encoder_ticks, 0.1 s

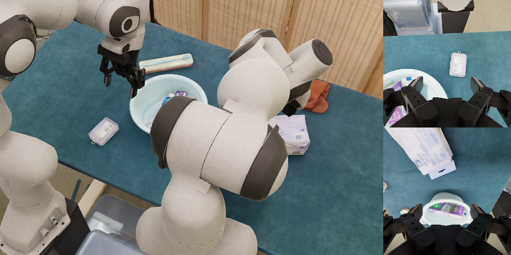R joints 13 -8 -18 -140 32 126 22, 460 -199 235, 1 47 -88, -100 2 0, 85. L joints 7 1 -16 -133 -1 108 131, 387 183 189, -42 4 -90, 8 100 1, 85. Camera -314 -382 1256, 51 24 -82, 42 -91 0
2200,1955,1844,458,2411,3477,2294,85,2130,2056,1864,535,2032,3280,3541,85

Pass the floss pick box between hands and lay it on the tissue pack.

2202,1961,1839,468,2431,3460,2270,85,2151,2055,1887,433,2079,3386,3625,85
